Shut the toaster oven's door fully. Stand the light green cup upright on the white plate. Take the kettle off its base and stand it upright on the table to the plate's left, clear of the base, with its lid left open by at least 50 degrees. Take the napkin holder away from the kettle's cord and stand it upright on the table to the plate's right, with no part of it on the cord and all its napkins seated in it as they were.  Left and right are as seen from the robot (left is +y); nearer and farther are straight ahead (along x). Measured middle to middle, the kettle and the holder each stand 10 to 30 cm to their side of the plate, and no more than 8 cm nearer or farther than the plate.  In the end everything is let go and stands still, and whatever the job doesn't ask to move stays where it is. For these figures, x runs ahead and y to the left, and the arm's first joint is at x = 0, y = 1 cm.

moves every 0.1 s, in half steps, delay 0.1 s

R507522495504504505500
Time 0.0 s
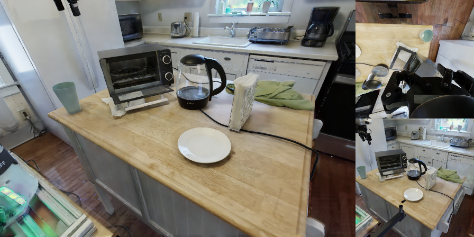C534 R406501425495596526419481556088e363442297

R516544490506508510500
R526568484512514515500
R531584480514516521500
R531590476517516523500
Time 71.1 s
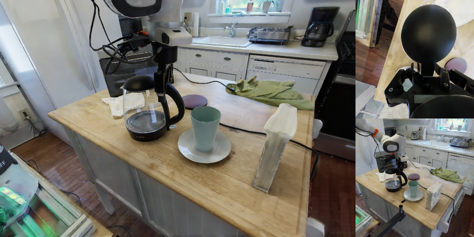C534 R485561383491600502519500598067e396440332

R496370498
R484362496492494498520
R472370497486490497520
R462408496479480493518
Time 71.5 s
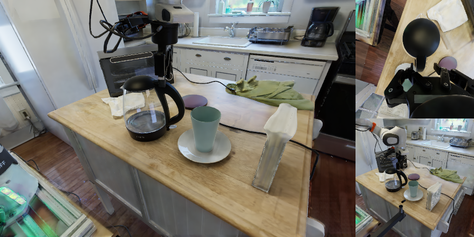C534 R485550385491600503517498599070e393439329

R459442496471472491509
R458470498464468490500
R458482503463466489500
R458486503464464488500
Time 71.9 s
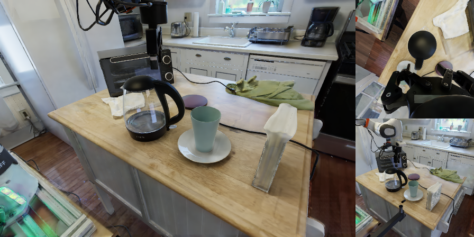C534 R479538386496600492500508600088e388437324

R458484503464464488500
R457484500465462486500
R456484497465462486500
R454482496465462486500
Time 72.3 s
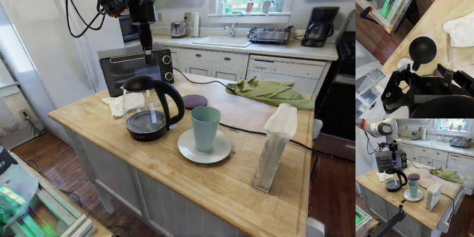C534 R473537390505597477481524595088e387437326

R455482495465462486500
R458484494466460487500
R463486494466458487500
R467494494465462484500
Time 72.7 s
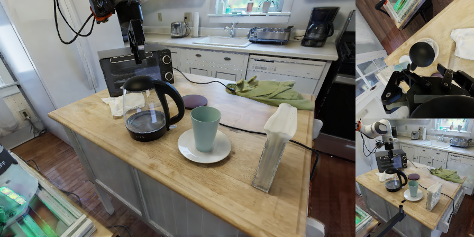C534 R467537393517592464464539585088e385437327

R470498493464464483500
R477508492465476481500
R486512493467486481500
R496516495472496481500
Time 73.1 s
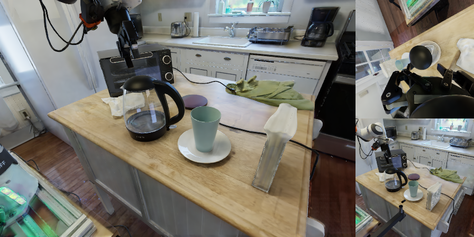C534 R461538394528586456453552572088e384437328

R504516497474502480500
R506510497480504483500
R510506498482504484500
R511500501482502482500
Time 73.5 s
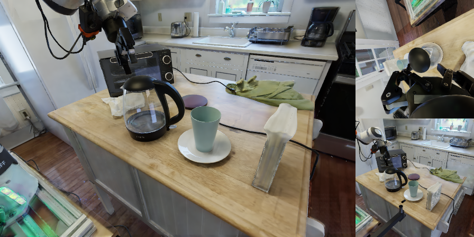C534 R459543394534579448454562564088e385438333

R512498502482502482500
R512496504484502483500
R513492505488504485500
R514488503490504485500
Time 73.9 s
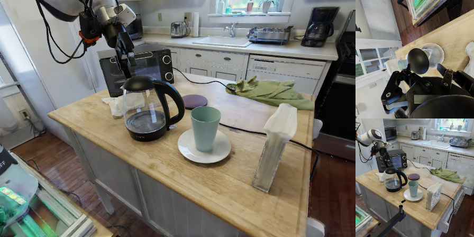C534 R458545394536575445456566561088e385438336

R517484502492504489500
R515482501492502489500
R515480501494502490500
R515480501494502490500
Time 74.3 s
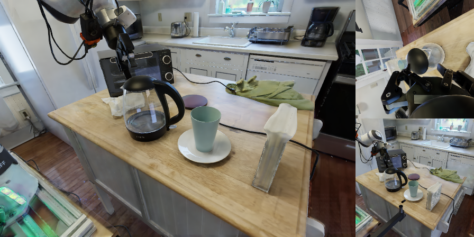C534 R458546394537574444457567560088e386439338

R512484504496502491500
R508492502497502494500
R504498500
hold
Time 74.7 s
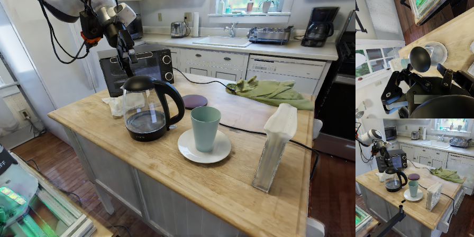C534 R460543394539571442460571559088e386439339

hold
hold
hold
hold
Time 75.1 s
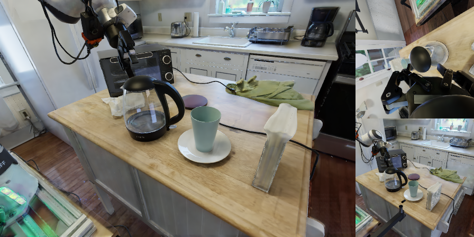C534 R460544394539570441461571558088e386439340

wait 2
R504508488
R512516477
R517520468
R517524464
R513516471
